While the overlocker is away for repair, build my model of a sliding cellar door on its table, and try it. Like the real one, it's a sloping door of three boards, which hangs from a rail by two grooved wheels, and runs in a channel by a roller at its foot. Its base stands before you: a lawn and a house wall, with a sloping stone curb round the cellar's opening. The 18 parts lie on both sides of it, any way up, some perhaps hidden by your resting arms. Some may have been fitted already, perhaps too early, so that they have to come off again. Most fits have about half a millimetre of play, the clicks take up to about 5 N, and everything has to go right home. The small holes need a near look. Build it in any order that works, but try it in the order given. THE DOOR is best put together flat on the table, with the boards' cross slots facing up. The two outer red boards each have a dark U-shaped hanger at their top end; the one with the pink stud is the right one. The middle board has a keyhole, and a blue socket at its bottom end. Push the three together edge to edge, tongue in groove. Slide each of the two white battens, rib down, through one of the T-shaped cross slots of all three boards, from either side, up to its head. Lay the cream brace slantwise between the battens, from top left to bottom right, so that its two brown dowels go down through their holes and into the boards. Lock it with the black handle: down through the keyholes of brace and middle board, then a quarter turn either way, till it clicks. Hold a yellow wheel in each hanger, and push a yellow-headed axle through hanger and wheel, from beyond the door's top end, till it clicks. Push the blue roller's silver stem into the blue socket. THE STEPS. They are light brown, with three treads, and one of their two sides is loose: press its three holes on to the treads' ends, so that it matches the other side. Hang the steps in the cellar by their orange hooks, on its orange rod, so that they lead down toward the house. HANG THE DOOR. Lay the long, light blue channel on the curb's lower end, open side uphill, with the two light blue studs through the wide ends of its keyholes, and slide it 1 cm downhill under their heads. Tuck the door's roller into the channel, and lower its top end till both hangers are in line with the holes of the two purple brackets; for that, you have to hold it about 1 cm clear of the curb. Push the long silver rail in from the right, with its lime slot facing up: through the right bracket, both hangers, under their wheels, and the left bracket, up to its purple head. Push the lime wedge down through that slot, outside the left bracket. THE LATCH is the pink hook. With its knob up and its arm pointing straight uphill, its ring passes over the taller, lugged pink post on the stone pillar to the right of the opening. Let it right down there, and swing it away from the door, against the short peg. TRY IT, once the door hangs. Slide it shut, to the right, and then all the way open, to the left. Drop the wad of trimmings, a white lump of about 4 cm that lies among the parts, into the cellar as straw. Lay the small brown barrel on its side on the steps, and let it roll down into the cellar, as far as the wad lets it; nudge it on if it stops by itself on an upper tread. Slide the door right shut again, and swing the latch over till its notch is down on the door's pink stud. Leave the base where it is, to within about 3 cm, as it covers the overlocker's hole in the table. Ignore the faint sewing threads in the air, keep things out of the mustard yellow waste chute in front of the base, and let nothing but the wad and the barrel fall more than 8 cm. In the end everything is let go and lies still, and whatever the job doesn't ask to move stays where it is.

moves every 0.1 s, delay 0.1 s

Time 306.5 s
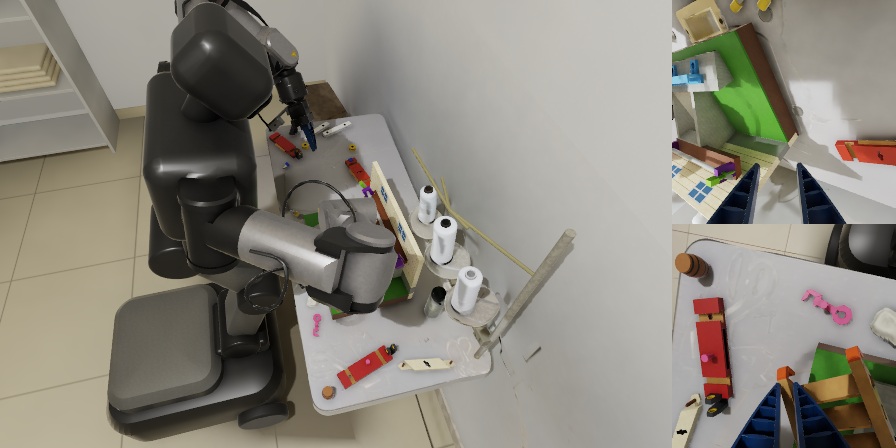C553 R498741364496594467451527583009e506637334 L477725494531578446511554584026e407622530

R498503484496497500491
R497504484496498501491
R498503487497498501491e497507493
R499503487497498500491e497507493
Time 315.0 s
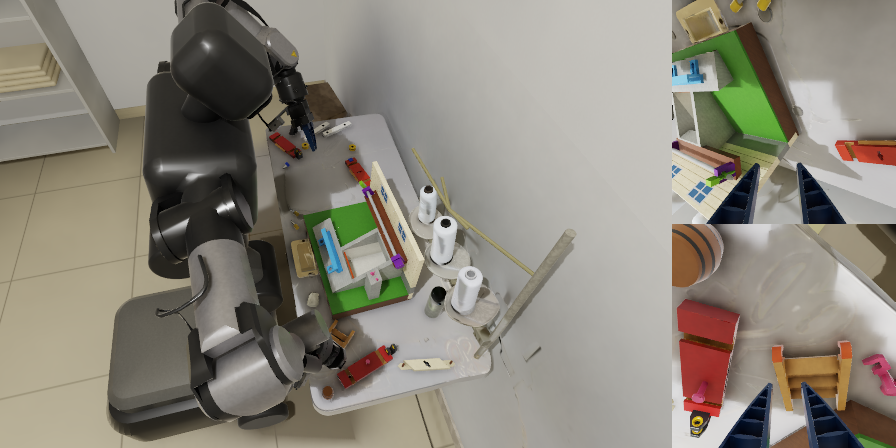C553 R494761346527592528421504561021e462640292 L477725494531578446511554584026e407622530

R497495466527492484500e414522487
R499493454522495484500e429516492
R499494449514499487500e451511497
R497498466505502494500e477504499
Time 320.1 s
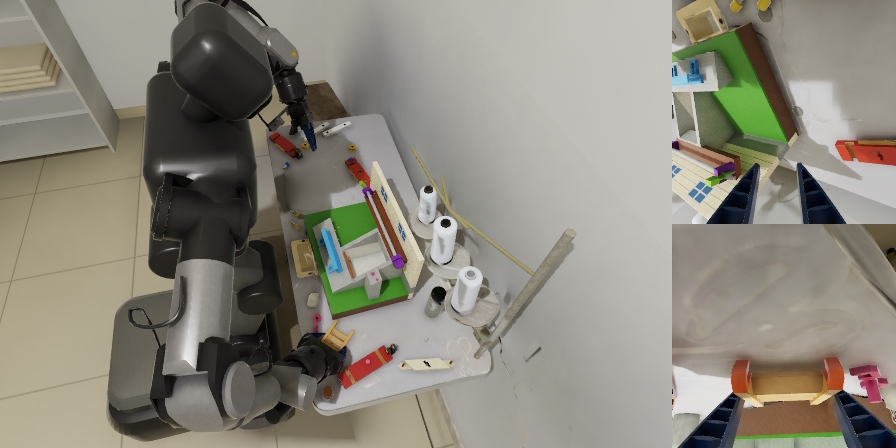C553 R494767352536574557416499554061e448657291 L477725494531578446511554584026e407622530

hold
hold
R500500500500500500514
R500500500500500500512
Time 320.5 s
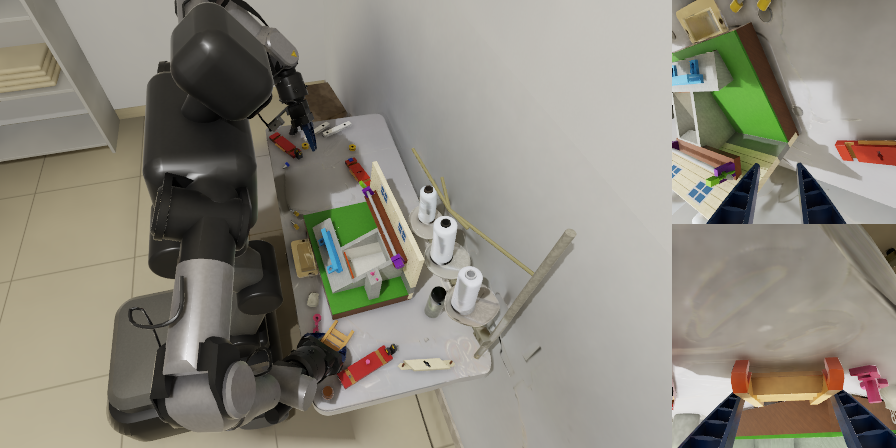C553 R494767352536574557416499554062e448657291 L477725494531578446511554584026e407622530

R500500500500500500509
hold
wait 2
R496492494
R492484488
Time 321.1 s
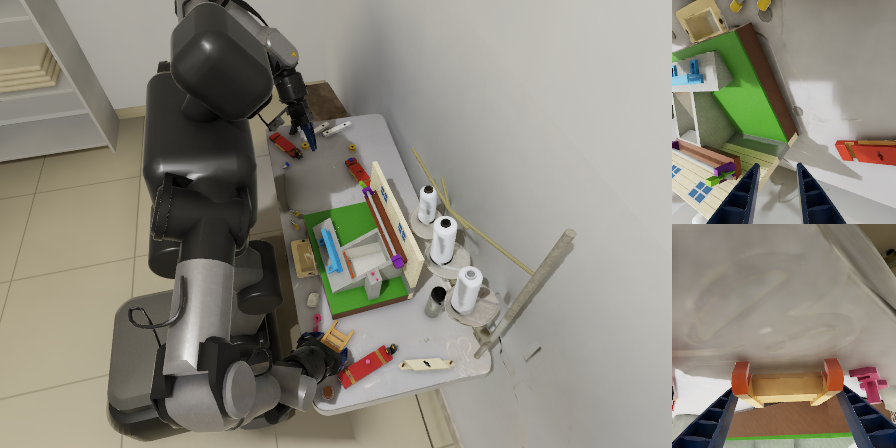C553 R494766351536574557416499554072e448655291 L477725494531578446511554584026e407622530

R493482484500500500483
R497483483500500500483
R501493485500500501466
R502501489500500501474
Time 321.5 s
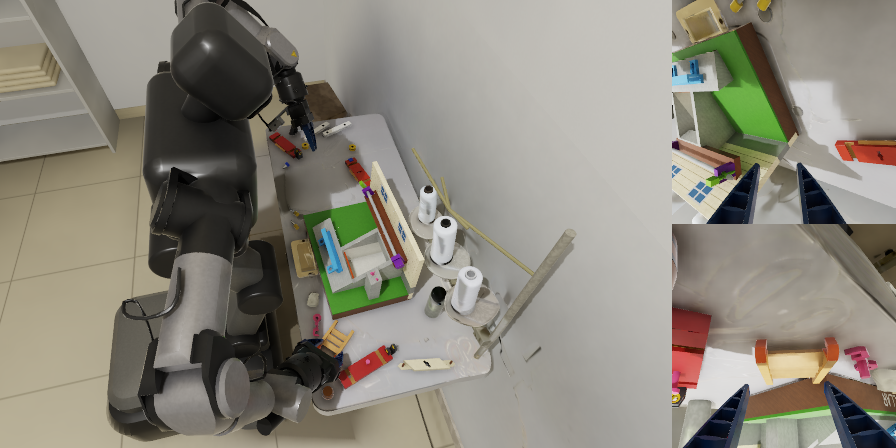C553 R493760344536574557416499554043e448648289 L477725494531578446511554584026e407622530

R503504491499500500487
R504503492
R503502493
R503502494
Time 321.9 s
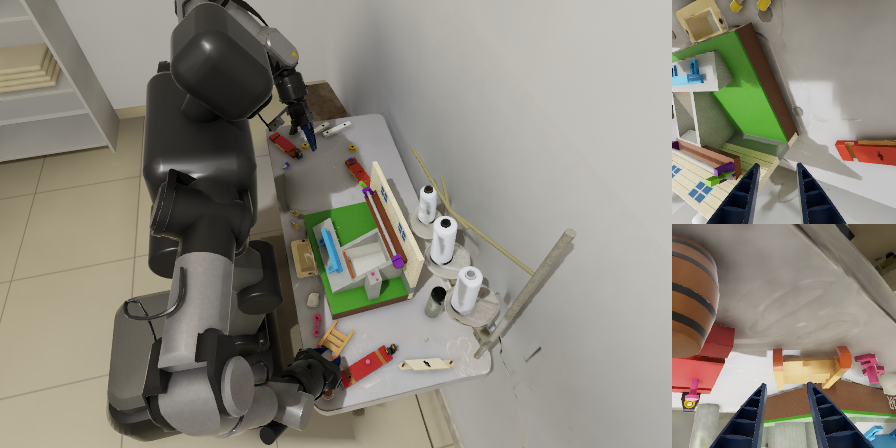C553 R494762340536574557416499554030e449648289 L477725494531578446511554584026e407622530

R502502496
R502503499500500500492
R502504502500501500492
R501503503
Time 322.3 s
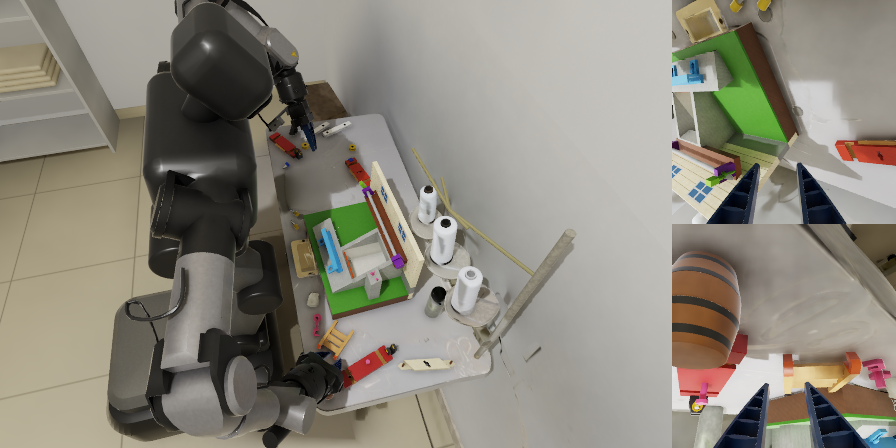C553 R495763340536574556416499554023e450649290 L477725494531578446511554584026e407622530

R501502503
R502502503
R502503504
R501504503
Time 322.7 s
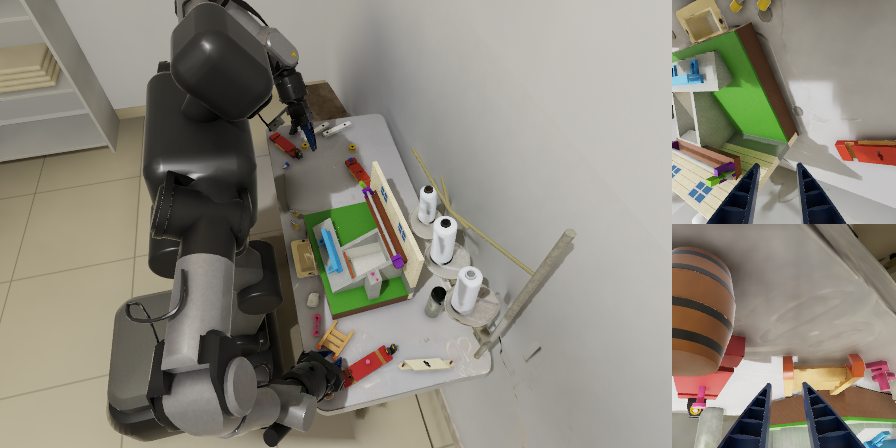C553 R495764341536574556416500555023e450650290 L477725494531578446511554584026e407622530

R501503503
R501503502
R501503502
R501503502
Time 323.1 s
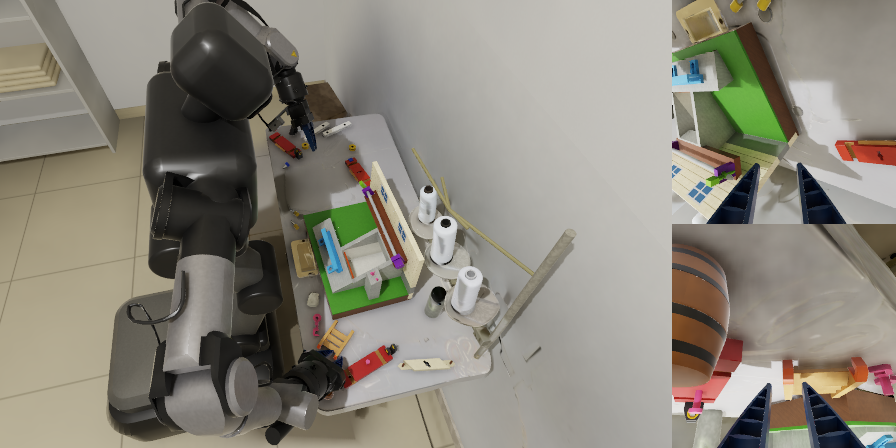C553 R496765341536574556416500555023e450652290 L477725494531578446511554584026e407622530

R501503503
R501503503
R501503502
R501503502
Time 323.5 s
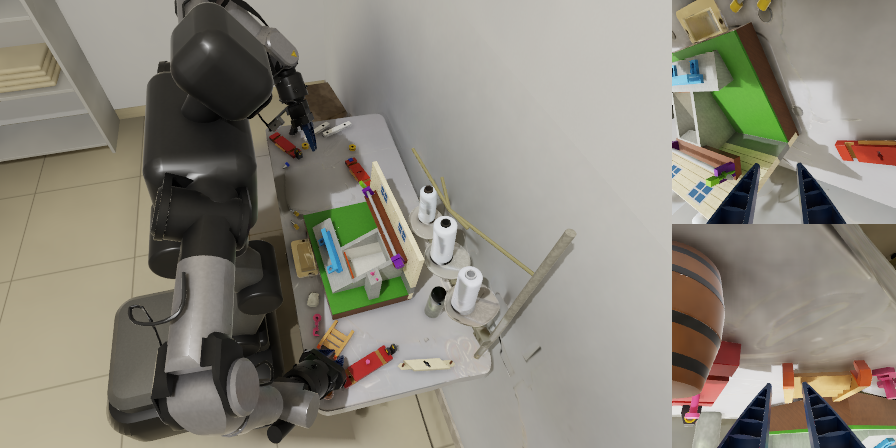C553 R497766342536574556416500555023e450653290 L477725494531578446511554584026e407622530

R501503503
R500502502
R499501501500500500477
R499501500500500500477
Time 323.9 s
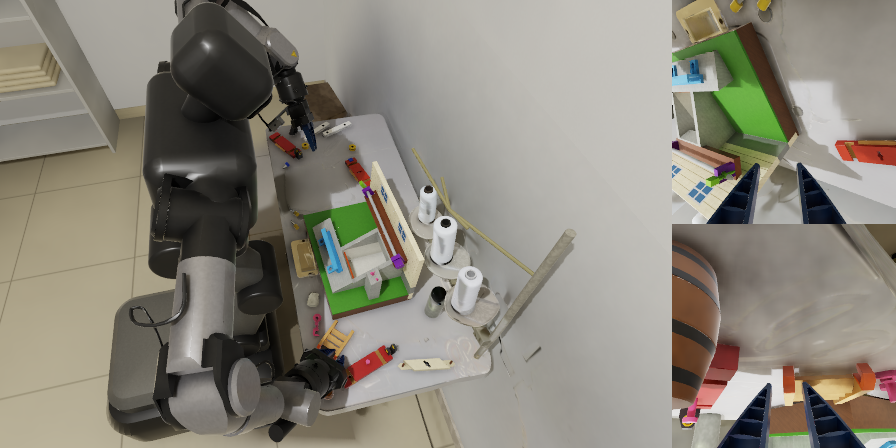C553 R497767343536574556416500555008e450654291 L477725494531578446511554584026e407622530

R499501501500500500492
R499501501500500500493
R499501500500500501493e504499500
R499501500500499501493e504499500
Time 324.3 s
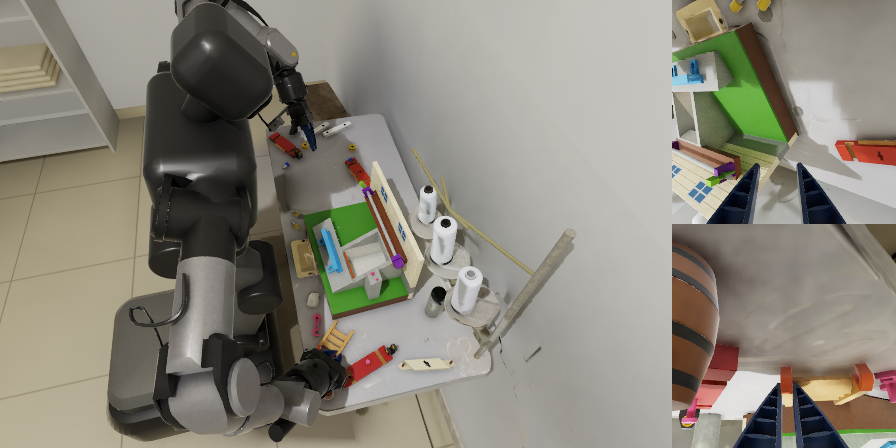C553 R497767343536574556416499555007e450654291 L477725494531578446511554584026e407622530

hold
hold
hold
hold
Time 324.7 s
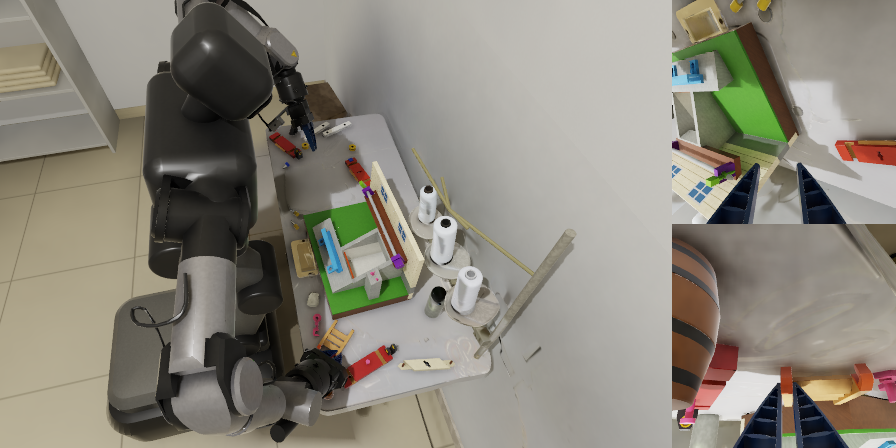C553 R497767343535574557416499554007e451652290 L477725494531578446511554584026e407622530

R499493499
R500485499
R504469504501502500493
R506458508501503501493
R510452515502505504493
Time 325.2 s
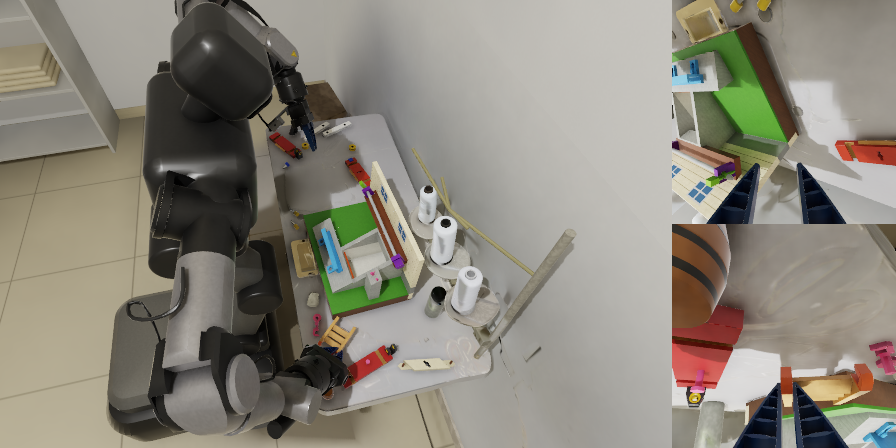C553 R499753345537575555419497558007e453641290 L477725494531578446511554584026e407622530

R514450519503507506493
R517453528504508507493
R516458532504509509493
R516461538505510510493
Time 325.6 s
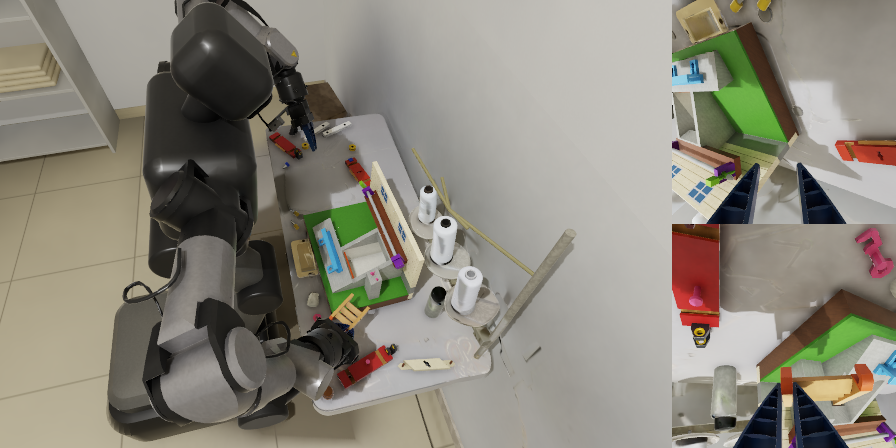C553 R506737353536576554427487567007e457628291 L477725494531578446511554584026e407622530

R516462543505511512493
R514461549506509512493
R513464548505509512493
R509465551503507512493
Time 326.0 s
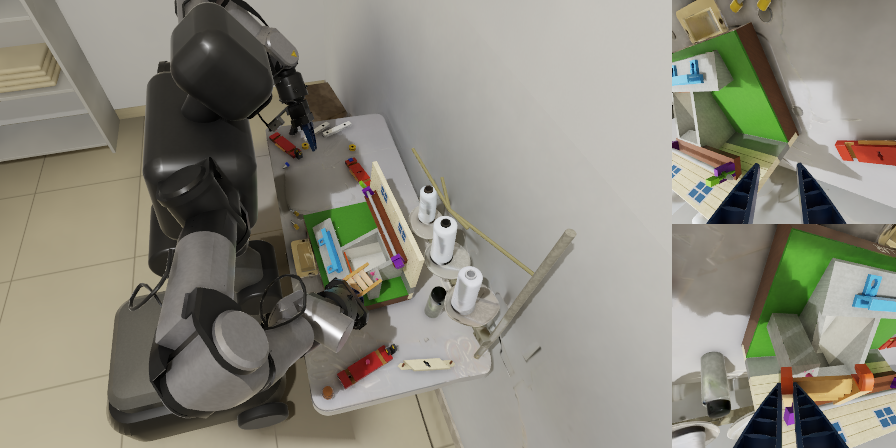C553 R511723370529580553446468578007e462622294 L477725494531578446511554584026e407622530

R506465553502505511493
R498468552500504512493
R491471551497503514493
R482477544491502514493
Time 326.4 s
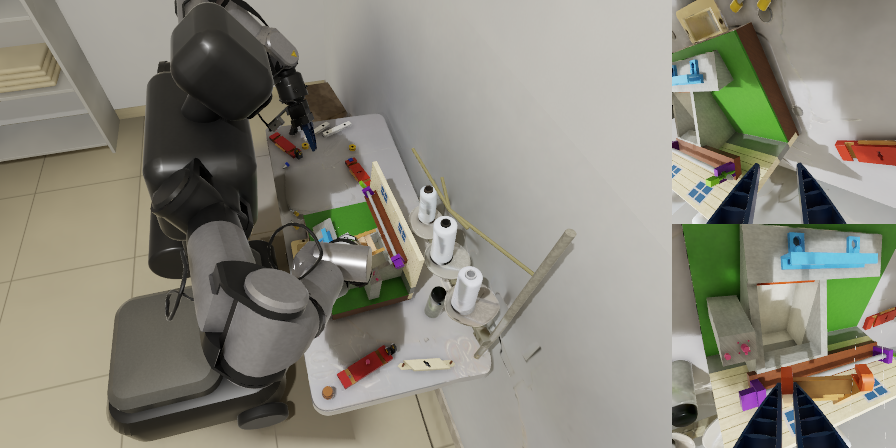C553 R510711390517585550463458583007e478613306 L477725494531578446511554584026e407622530

R477484536486501512493e536469553
R476498519481501507493e531475556
R477511506478501503493
R485526493479499499493
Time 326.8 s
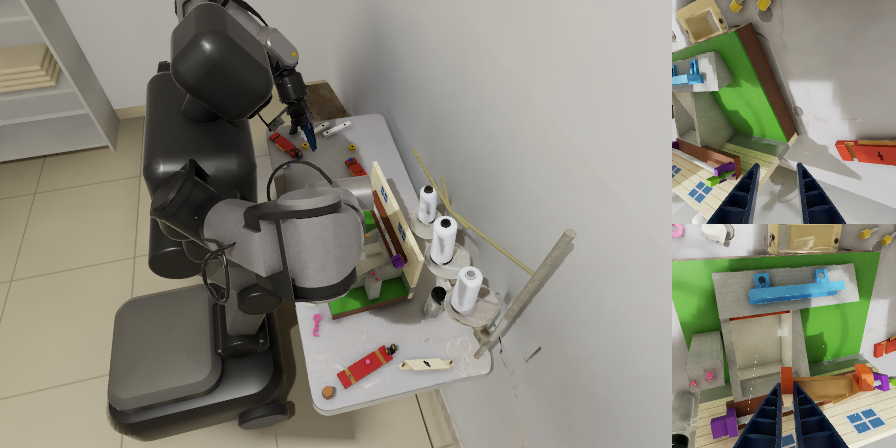C553 R500711398507597524473479594007e492602329 L477725494531578446511554584026e407622530

R494536488481499496493
R502540492486500496493
R508539500492499497493
R509528505496500499493e517528517
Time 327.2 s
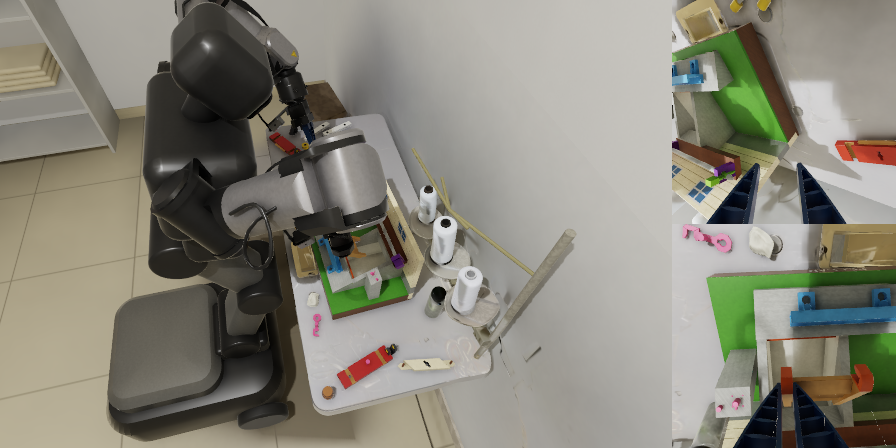C553 R502726395513599504472500596007e501604349 L477725494531578446511554584026e407622530

R506517508e512524504
R502508508
R499503503
hold
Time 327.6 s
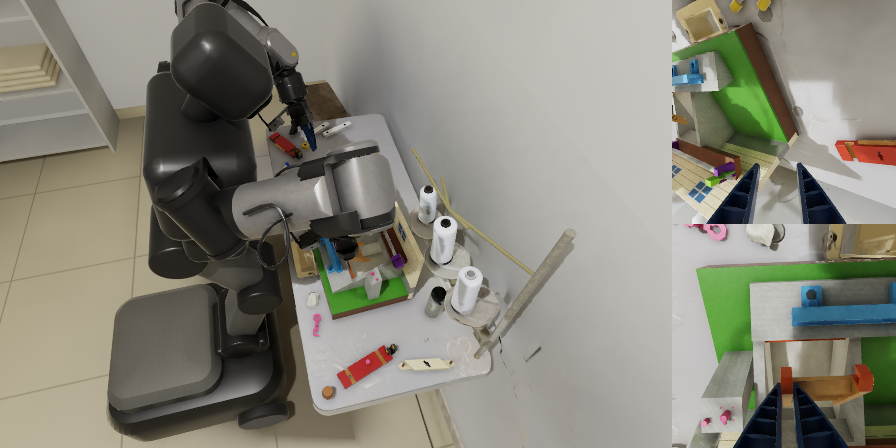C553 R504730397513599503473501596007e505611353 L477725494531578446511554584026e407622530

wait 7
R502505501
R505510502
R506513502
R506514501e507521494
